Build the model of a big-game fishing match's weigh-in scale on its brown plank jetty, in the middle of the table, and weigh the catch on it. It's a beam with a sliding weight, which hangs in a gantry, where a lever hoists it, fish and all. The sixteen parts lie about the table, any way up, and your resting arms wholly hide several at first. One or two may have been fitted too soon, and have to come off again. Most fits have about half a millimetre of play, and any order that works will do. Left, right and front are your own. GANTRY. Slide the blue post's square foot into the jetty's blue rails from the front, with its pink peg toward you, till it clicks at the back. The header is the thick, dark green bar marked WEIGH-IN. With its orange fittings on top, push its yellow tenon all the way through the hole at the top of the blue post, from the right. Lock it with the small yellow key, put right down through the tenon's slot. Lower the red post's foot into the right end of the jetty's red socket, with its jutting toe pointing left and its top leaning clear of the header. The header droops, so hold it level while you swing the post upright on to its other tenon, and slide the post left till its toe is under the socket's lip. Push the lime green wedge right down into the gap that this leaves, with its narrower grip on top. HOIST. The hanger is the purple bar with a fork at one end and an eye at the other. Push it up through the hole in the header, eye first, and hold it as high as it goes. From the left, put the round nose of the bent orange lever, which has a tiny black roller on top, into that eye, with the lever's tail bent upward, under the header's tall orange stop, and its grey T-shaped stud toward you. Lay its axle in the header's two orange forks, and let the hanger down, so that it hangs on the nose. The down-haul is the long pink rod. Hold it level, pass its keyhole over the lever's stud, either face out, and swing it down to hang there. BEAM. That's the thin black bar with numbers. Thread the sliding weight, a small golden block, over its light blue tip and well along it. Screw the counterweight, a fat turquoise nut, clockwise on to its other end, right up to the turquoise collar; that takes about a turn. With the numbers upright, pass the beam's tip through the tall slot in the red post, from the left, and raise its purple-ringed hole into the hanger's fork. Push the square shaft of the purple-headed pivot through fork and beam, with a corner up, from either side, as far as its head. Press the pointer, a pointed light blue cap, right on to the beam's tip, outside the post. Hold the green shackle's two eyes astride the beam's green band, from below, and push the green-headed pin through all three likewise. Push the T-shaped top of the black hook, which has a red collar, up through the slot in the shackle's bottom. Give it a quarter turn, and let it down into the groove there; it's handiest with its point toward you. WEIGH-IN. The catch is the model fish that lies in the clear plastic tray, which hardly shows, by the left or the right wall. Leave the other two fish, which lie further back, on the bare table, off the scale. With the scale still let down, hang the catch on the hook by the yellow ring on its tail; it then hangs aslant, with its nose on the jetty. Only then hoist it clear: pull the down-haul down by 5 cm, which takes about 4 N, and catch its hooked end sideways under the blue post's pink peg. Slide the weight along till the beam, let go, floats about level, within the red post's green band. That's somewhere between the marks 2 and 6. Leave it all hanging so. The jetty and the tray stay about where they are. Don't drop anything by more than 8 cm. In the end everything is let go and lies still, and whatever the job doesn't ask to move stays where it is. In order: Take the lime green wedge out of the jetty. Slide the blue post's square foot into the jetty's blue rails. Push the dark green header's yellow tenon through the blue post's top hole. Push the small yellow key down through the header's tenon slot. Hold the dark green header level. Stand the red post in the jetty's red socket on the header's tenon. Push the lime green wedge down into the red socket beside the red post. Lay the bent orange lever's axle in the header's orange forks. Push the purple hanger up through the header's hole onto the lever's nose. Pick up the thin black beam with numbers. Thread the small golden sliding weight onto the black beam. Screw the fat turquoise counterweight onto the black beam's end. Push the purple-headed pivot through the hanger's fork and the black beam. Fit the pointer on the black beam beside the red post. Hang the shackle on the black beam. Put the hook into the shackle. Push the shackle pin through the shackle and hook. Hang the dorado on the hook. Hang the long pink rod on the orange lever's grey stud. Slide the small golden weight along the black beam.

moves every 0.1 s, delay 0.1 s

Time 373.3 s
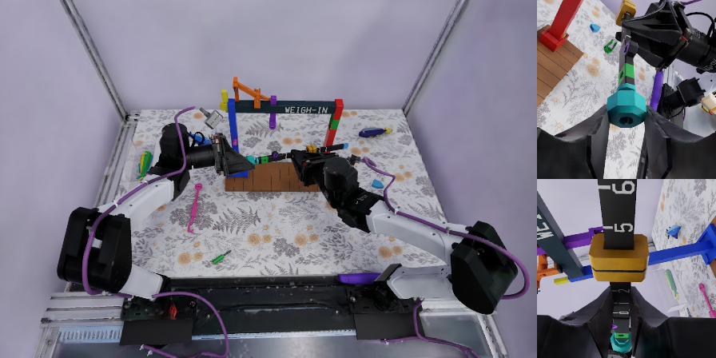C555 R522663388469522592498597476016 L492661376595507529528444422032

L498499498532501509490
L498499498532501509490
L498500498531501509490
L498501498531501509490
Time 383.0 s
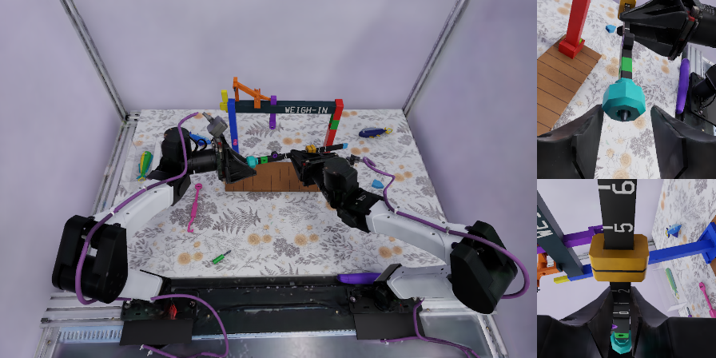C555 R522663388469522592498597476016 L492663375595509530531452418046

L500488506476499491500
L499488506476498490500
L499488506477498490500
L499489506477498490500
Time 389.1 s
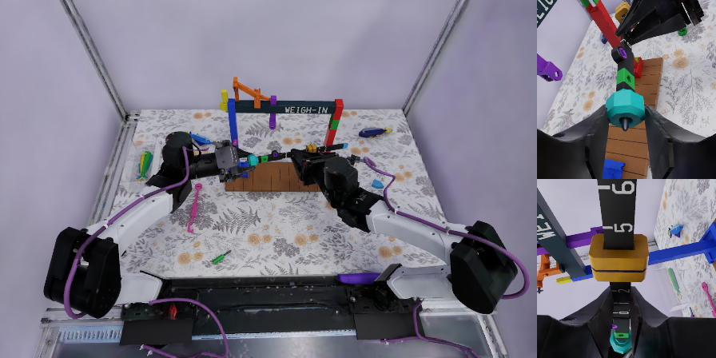C555 R522663388469522592497597476016 L493660377595507529523543413034

L502499499
L502500499498501499514
L502500499498500499514
L502500499498501499513
hold
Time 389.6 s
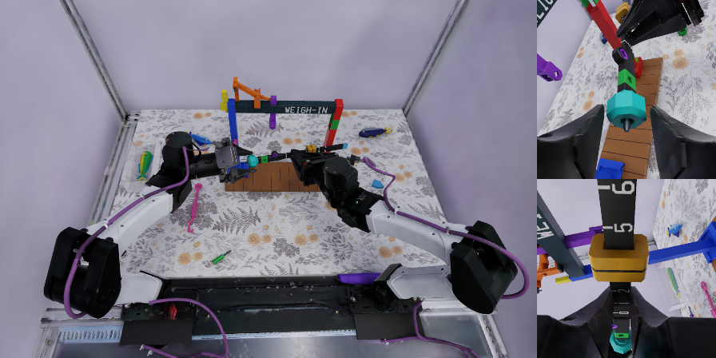C555 R522663388469523592498597475016 L493660377595507529524543413046

hold
L501499499
L501497499
L500498499
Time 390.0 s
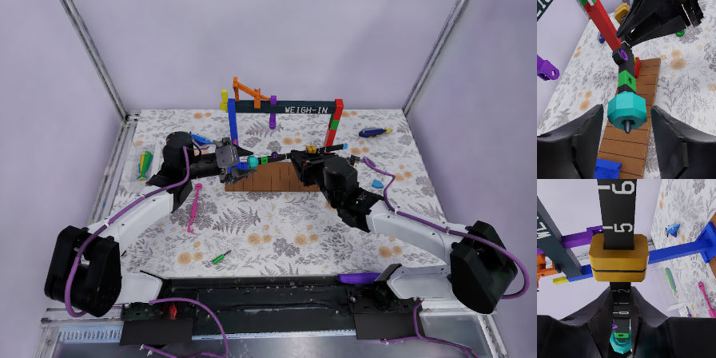C555 R522664388469523592498597475016 L493660377596507529523541412046

L500498500
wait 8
L485498497501499501500
L471497493502499501500
L470497493
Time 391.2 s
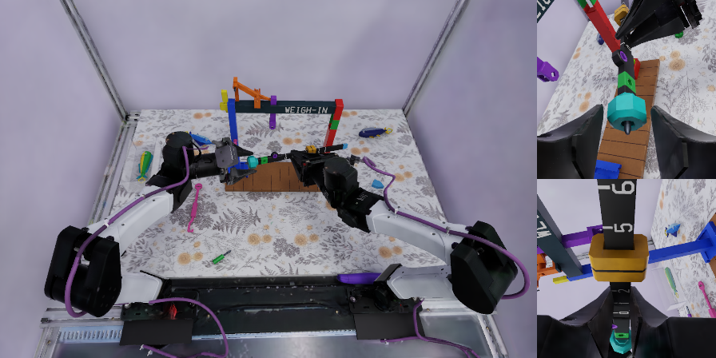C555 R522663388468523592498597475016 L491659377596506529523541412046

L465506491499495501495
L463519490495492502495
L460530490491490502500
L458534491489487502500
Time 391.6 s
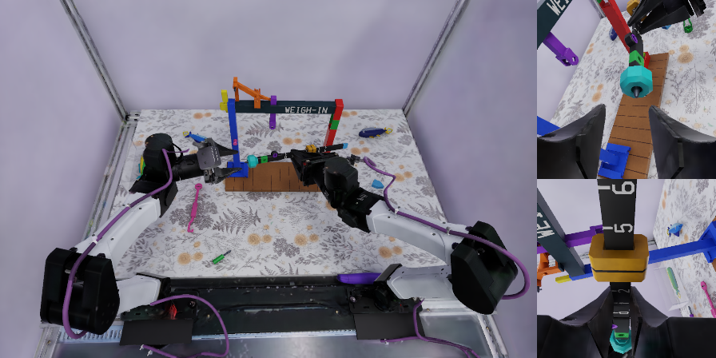C555 R522663388468522592498597476016 L480659375593506536530543415042

L459535492488485501500
L464536492488486501500
L463537493487485500500
L462537494486484500500
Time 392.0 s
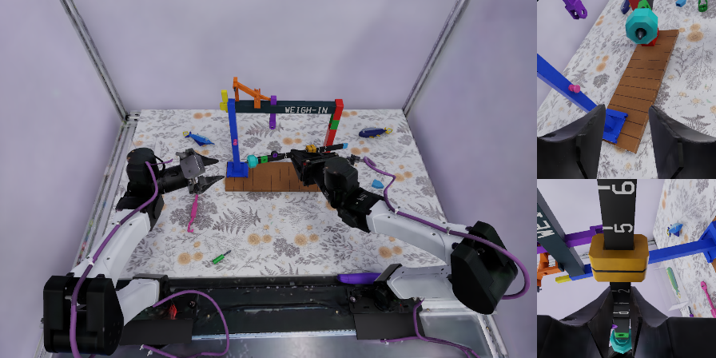C555 R522663388468522592498597476016 L469665373587508548542538417042

L463537495486484500500
L462537494485483499500
L462539494485483499500
L463539494485483499500
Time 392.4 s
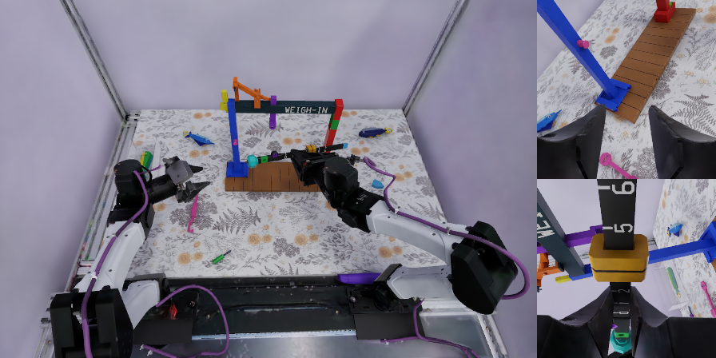C555 R522663388468522592498597476016 L457672372579512560555531422042

L462539493485483499500
L462539492485482499500
L464538492486483499500
L463540492486483500500
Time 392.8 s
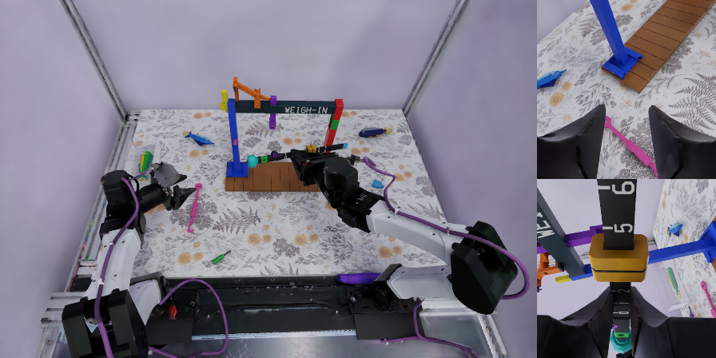C555 R522663388468522592498597476016 L446679370568517571568522430042

L462541492486483500500
L463539492487483500500
L462542491486483499500
L462543491485483499500
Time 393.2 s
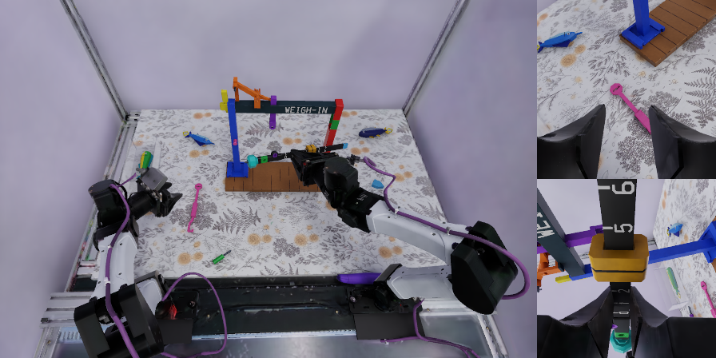C555 R522663388468522592498597476016 L435686369556523580578516440042

L464542491486484499500
L464542490486484499500
L464542489486483500500
L465539489487484500500
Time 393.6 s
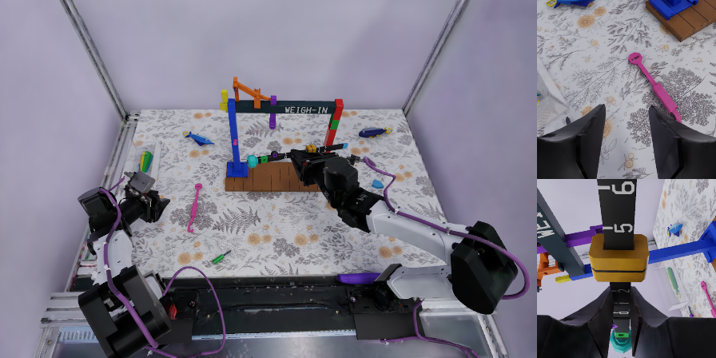C555 R522663388468522592498597476016 L424694368543530585587510452042

L464540488487483500500
L463540488487483499500
L465539488487484499500
L466535490489484500500
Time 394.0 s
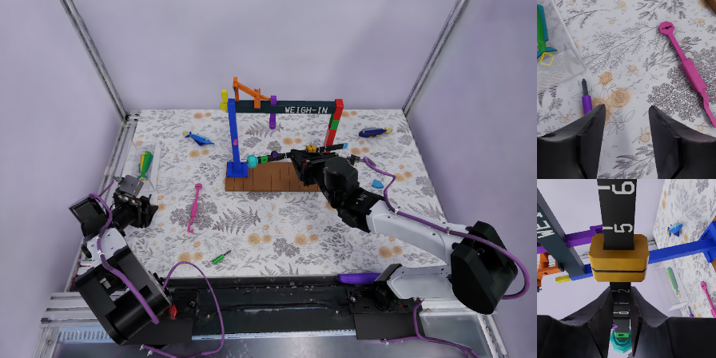C555 R522663388468522592498597476016 L413703366530539587594503467042

L470530492490486502500
L472525494492487503500
L475523493493489502500
L480519494494491501500
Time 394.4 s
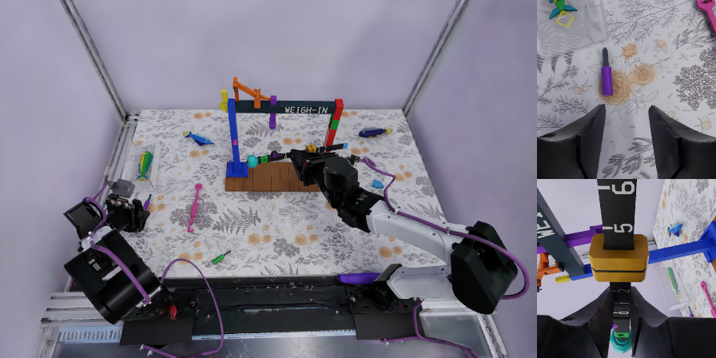C555 R522663388468522592498597476016 L406709365520545587597501477042

L486516498496493501500
L492513502497495501500
L495511504498496501500
L498511505498497501500
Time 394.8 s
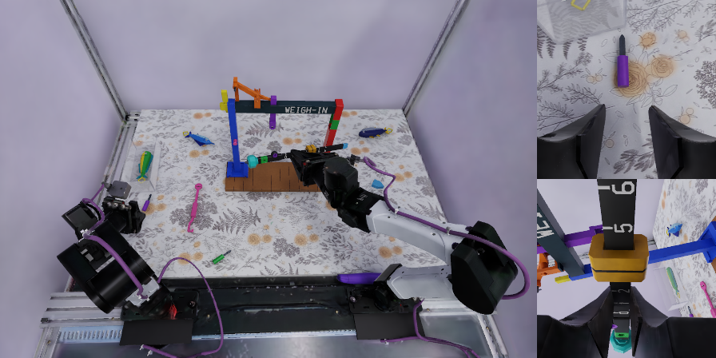C555 R522663388468522592498597476016 L402712365515547587598501482042

L499511505498497500500
L499512504497497500500
L499512503497497500500
L499509500498497500500
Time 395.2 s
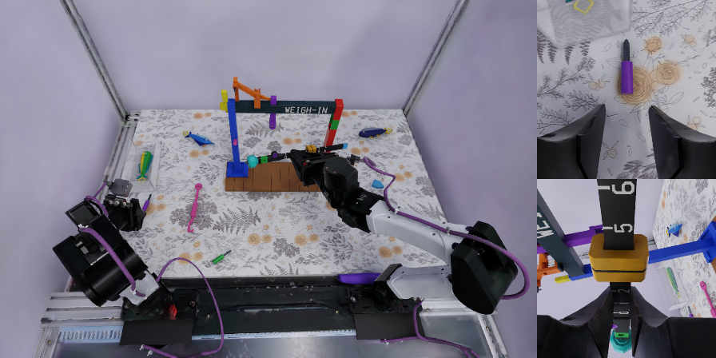C555 R522663388468522592498597476016 L402714368515548586598501482042

L498507499498497500500
L498506497498497500500
L500507496498498500500
L500507496498498500500
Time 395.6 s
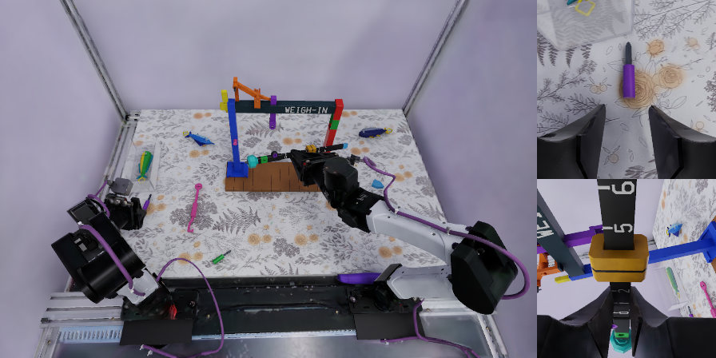C555 R522663388468522592498597476016 L402714369514548587598502483042

L500507495498498499500
L502508495497498499500
L502507495497499499500
L502505497
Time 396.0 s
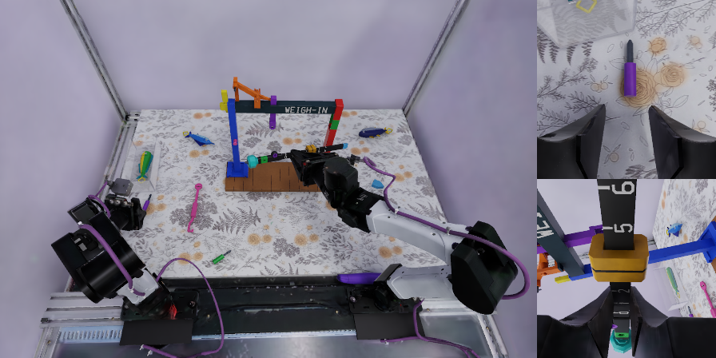C555 R522663388468522592498597476016 L402715368513549586599502484042

L501503498
L501502499
L502501499
hold
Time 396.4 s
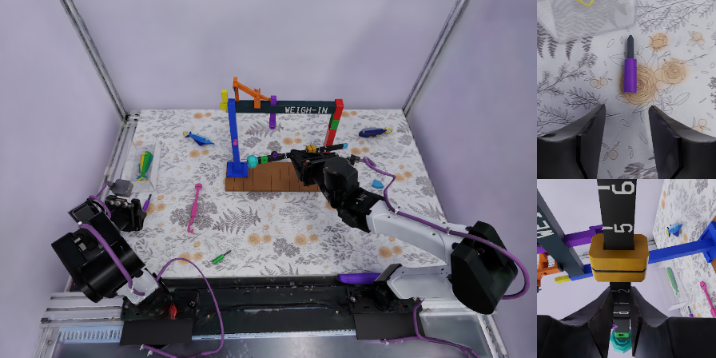C555 R522663388468522592498597476016 L402715368512549586599501485042

hold
L503503505
L504506511
L503505511
L500503514502499500500
L496498516504499502500
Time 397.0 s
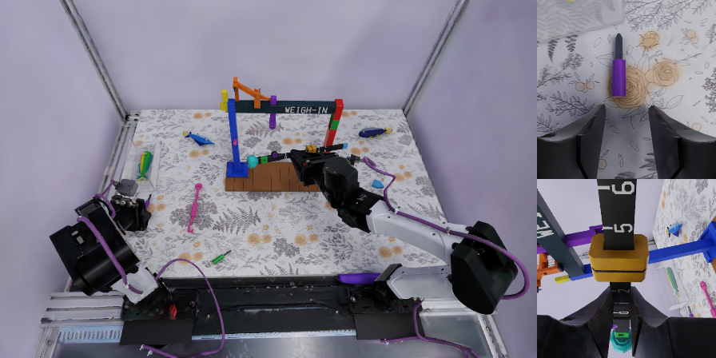C555 R522663388468522592498597476016 L405719369516552584598498482042

L496498517504499502500
L496496514504499502500
L496496514504499502500
L496497513503498501500
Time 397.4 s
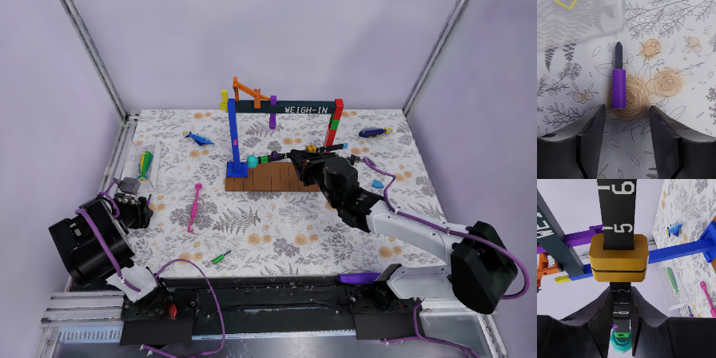C555 R522663388468522592498597476016 L405720372515551585599499483042

L496498514503499501500
L497499514
L497500512
L497499509
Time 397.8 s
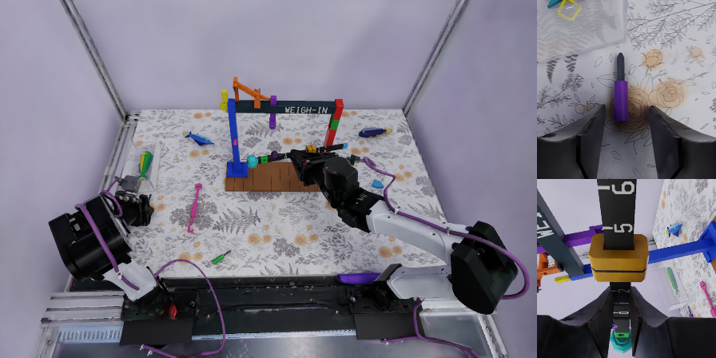C555 R522663388468522592498597476016 L405720375515548586598501482042

L497499506
L496500504
L496500503
L496500503
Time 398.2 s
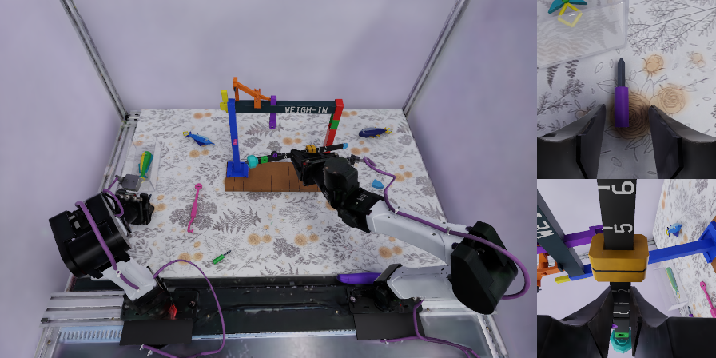C555 R522663388468522592498597476016 L405720376515548586598501483042

L496500503
L497500503
L498500502
hold
hold
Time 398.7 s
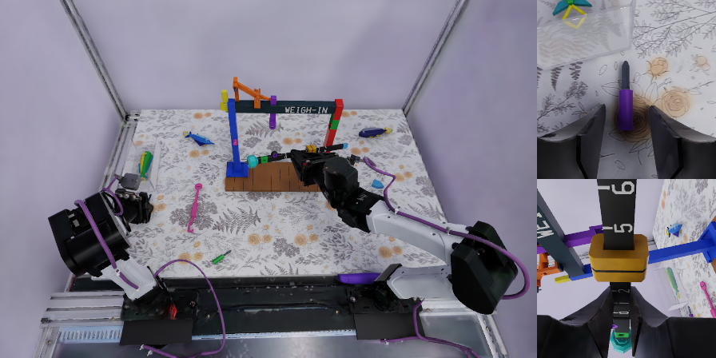C555 R522663388468522592498597476016 L404720377514548586599501484042

hold
L500500500500500500460
L500500500500500500460
L501500499500500500473
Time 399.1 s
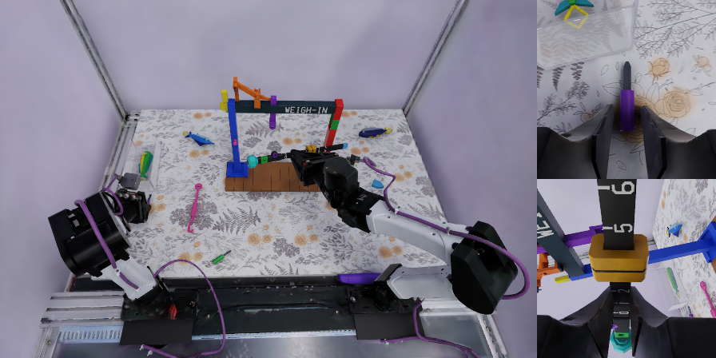C555 R522663388468522592498597476016 L404720377514549586599501484012

L501500499500500500489
L501500499500500500489
L501500499500500500489
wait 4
R490499509505501495490 L502485498
R480497518510502490490 L504470497
R479495518510502491490 L504469497500501500490
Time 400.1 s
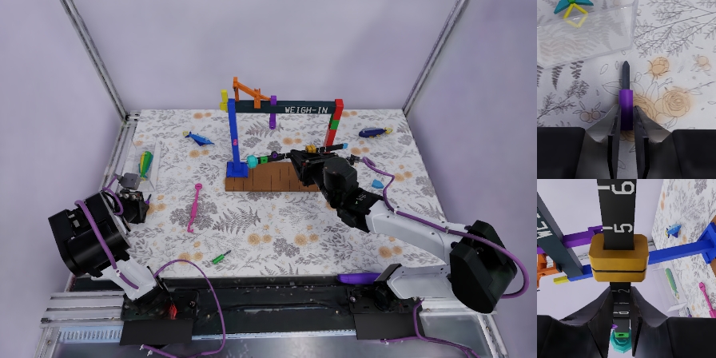C555 R520666389470524592502597476016 L405719375514550585599499484013

R476485522514502492490 L508463495501503501490
R477472525518504496490 L514465490499504501490
R472468531521505496490 L522465483498505501490
R477471525517504498490 L517469488499505502490
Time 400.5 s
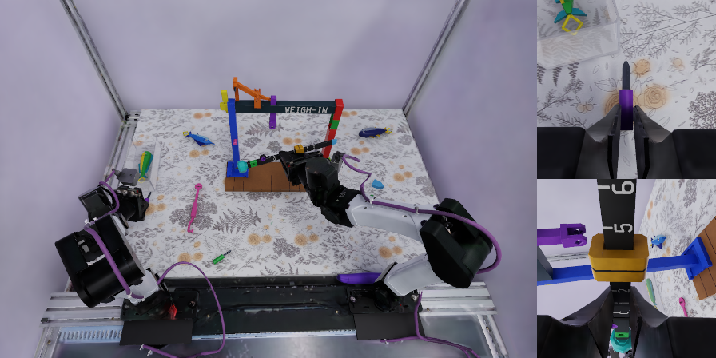C555 R512670395473519594514598484016 L409708372516551585598499482013

R479478524516504499490 L516469487499505502490
R481481525516505501490 L517471485497505501490
R476485530518506501490 L522467481497506502490
R480485524515504502490 L517469486500505503490
